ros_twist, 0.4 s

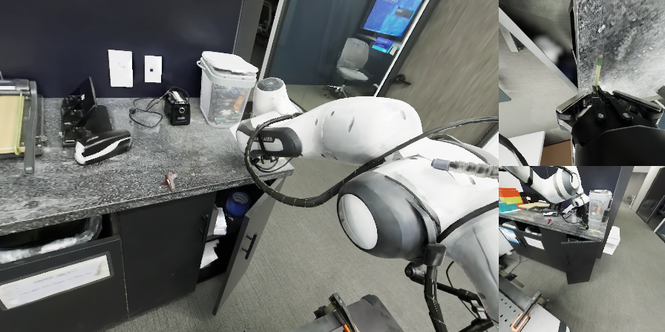R 838 -91 42, 23 -33 -92, 97 15 19, 7. Camera 194 363 572, 69 -43 -59, -36 -90 23

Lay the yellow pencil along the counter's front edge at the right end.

twist: {linear: {x: 0.001, y: 0.001, z: -0.036}, angular: {x: -0.01, y: -0.01, z: 0.01}}
gripper: {position: 0.000}
